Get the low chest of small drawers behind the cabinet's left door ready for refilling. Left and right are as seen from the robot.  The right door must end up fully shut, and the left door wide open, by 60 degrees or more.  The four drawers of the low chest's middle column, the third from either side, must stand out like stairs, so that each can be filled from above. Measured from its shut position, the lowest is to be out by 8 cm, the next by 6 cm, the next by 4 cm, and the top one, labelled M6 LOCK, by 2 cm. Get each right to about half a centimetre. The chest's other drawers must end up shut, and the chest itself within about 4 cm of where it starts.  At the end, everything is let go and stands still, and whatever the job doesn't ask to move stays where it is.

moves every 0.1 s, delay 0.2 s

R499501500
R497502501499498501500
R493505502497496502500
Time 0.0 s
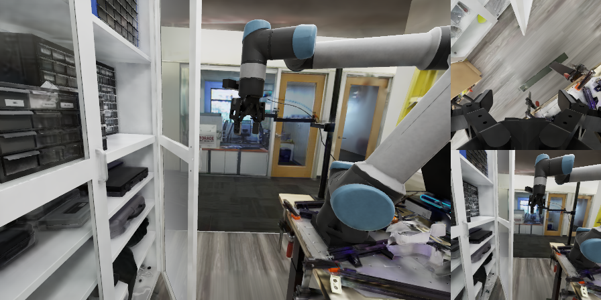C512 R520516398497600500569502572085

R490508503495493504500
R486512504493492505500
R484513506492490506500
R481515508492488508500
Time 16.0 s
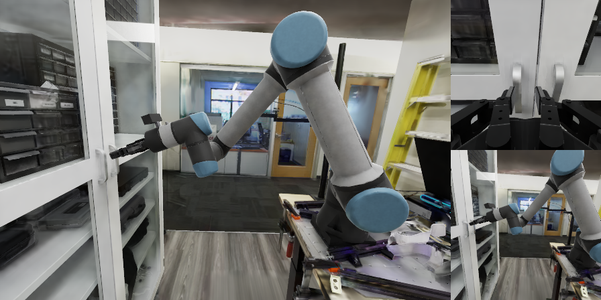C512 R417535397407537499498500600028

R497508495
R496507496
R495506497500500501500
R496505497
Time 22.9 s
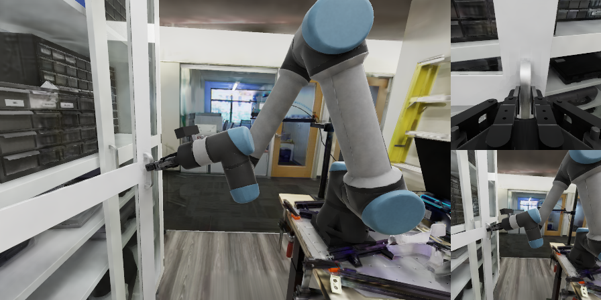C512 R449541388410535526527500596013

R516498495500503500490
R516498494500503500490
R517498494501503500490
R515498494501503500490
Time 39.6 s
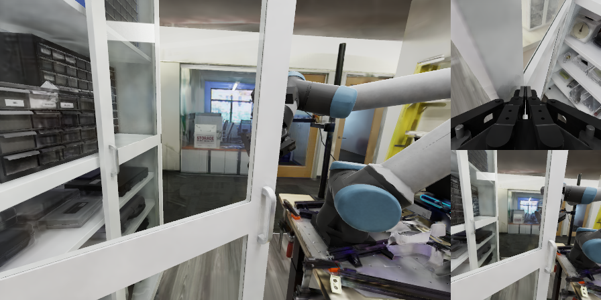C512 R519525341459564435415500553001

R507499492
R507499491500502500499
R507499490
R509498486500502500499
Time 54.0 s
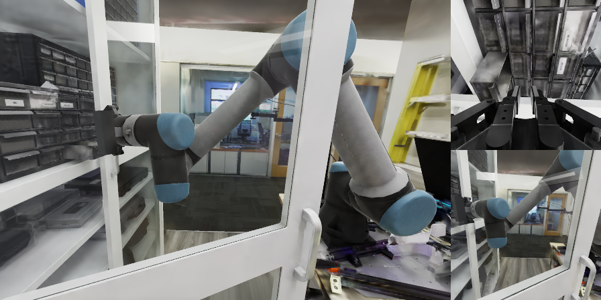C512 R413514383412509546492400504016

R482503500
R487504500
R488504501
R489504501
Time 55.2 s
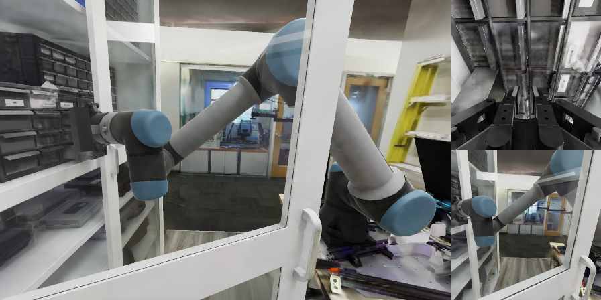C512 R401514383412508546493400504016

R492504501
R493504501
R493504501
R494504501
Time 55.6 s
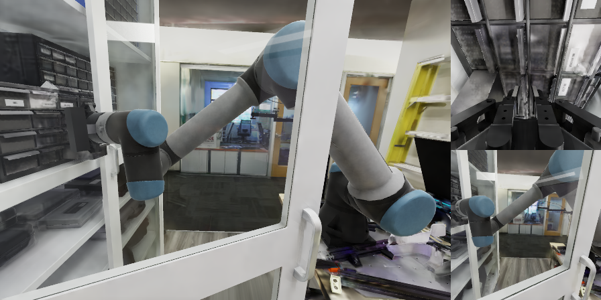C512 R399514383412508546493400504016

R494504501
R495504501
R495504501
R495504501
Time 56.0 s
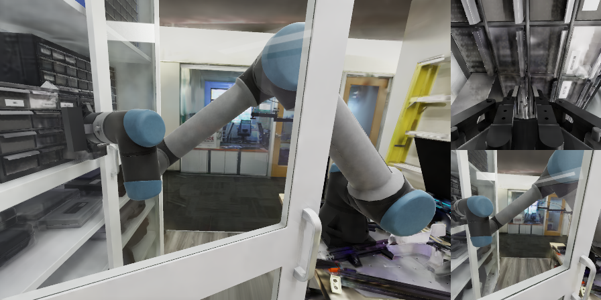C512 R398514383412508546493400504016

R495504501
R495504501
R495504501
R495504501
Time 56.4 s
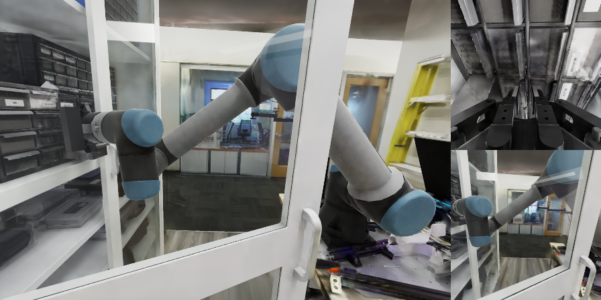C512 R397514382412508546493400504016

R495504501
R495505501
R495504501
R495504501
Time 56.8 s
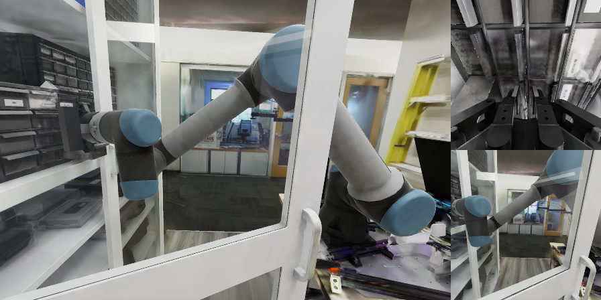C512 R396514382412508546493400504016

R496504501
R497504501
R497504501
R497504501
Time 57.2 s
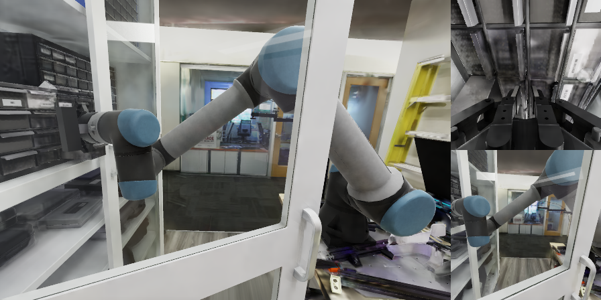C512 R395514382412508546493400504016

R498503501
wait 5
R498500500
R496500500
R497500500
hold
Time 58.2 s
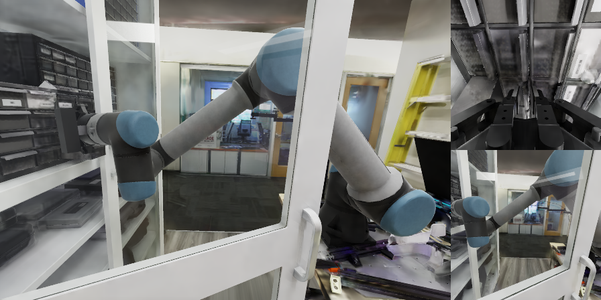C512 R394515383412509546492400504016

R500500500500501500484
R500500500500501500484
R500500500500500500484
R500500499500500500493
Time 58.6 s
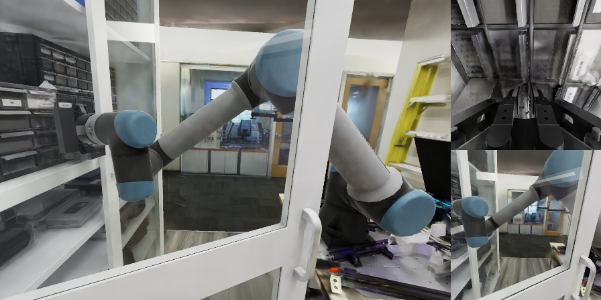C512 R393515383412509547492400504007

R500500499500500500492
R501499500500500500492
R500500499
R500500499
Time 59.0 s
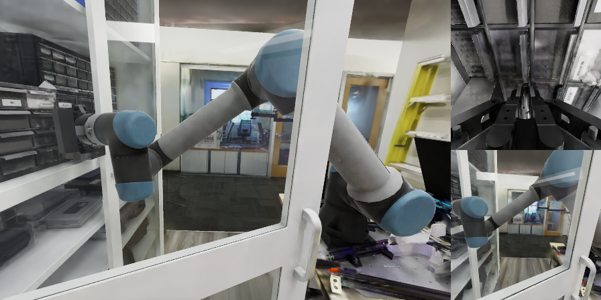C512 R393515383412509547492400504008

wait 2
R503500499
R505500499
R511499499
R514499499
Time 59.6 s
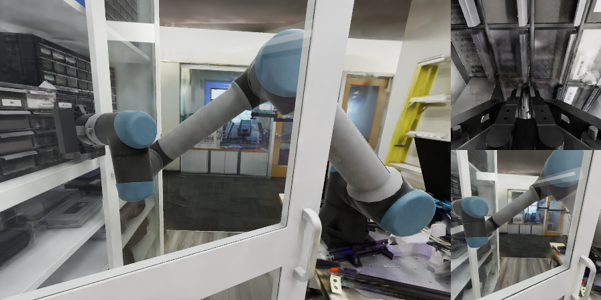C512 R394515383412509547492400504008

R516500499
R515500499
R516499499
R515499499
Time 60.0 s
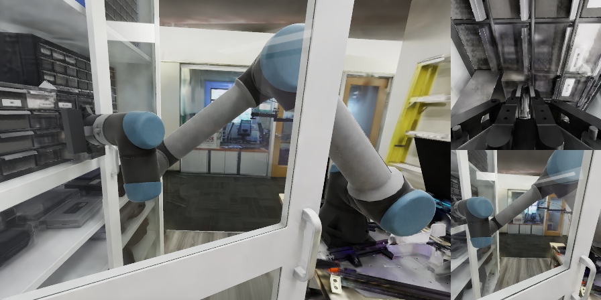C512 R398515383412509547492400504008

R516499499
R516499499
R516499499
R512499500
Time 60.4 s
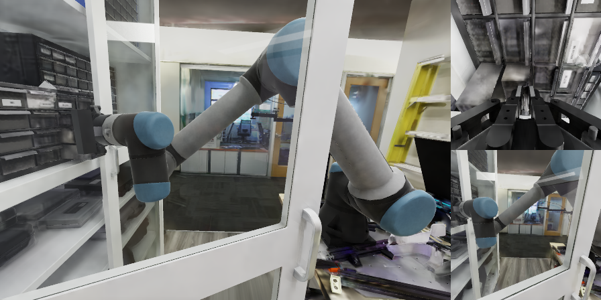C512 R404515383412509547492400504008

R510499500
R507499499
R506499500
R504499500
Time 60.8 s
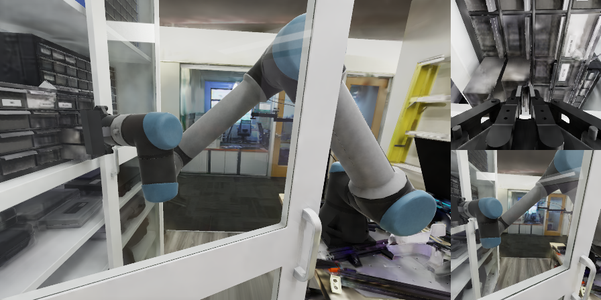C512 R408515383412509547492400504008

R503499500
R502499500500500500514
R501499500500500500508
R501499500500500500508
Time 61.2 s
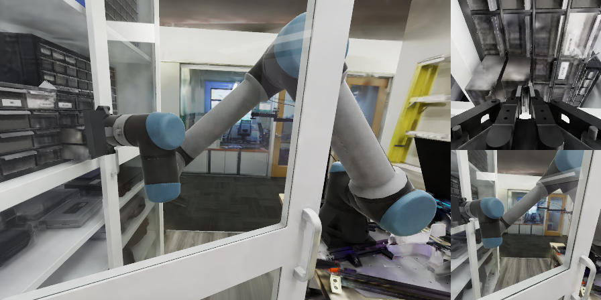C512 R409515383412509547492400504008

hold
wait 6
R506499500
R511498500
R512493500
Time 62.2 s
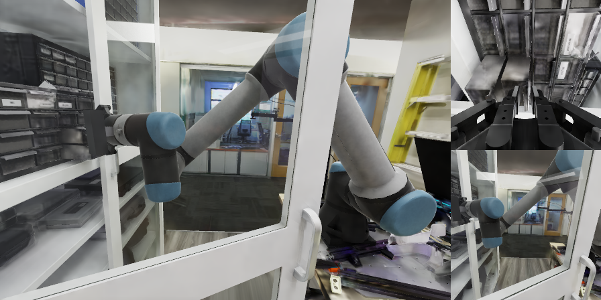C512 R409515383412509546492400504016

R508489500
R503486500
R501486500
R497485500
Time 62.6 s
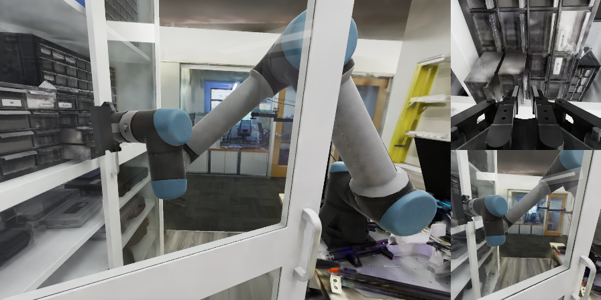C512 R413512383412509546492400504016

R495485500
R491485500
R490487500
R488488500
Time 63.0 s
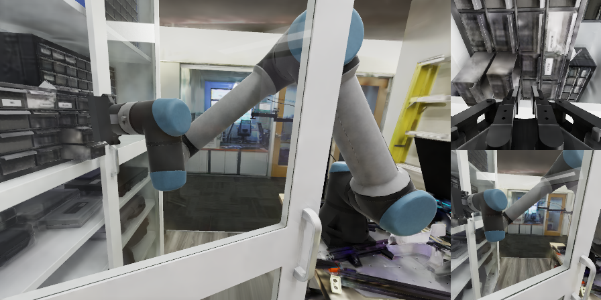C512 R411507383412509546492400504016

R487490501
R485494501
R484498501
R488501501
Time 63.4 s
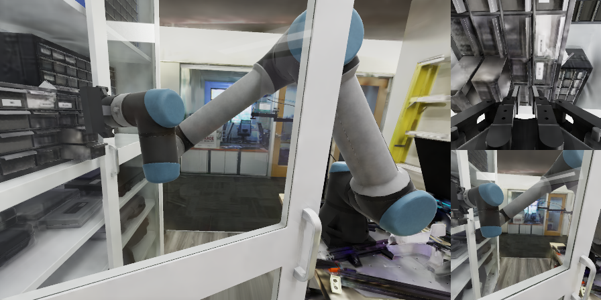C512 R407503382412509546492400504016

R489502501
R489503501
R488504501
R489504501
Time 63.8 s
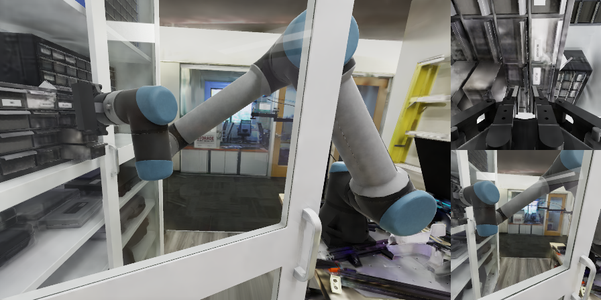C512 R404502382412508546493400504016

R489504502
R489504502
R491504502
R492504501
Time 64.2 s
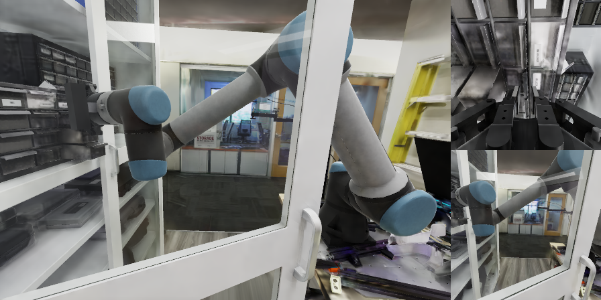C512 R400502382412508546493400504016

R492504501
R492504501
R493503502
R493503502
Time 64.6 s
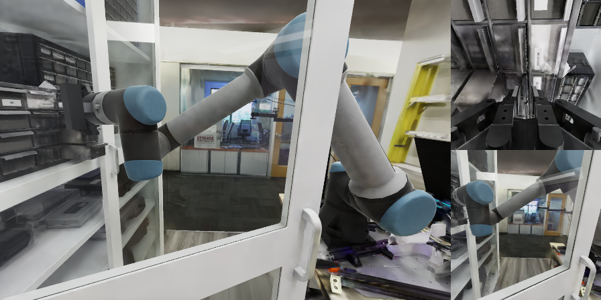C512 R398502382412508546493400504016

R493504502
R494504501
R495504501
R495503501
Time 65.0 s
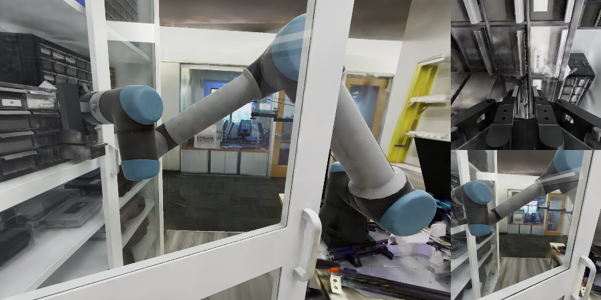C512 R397502382412508546493400504016

R495504501
R495504501
R495504501
R495504501
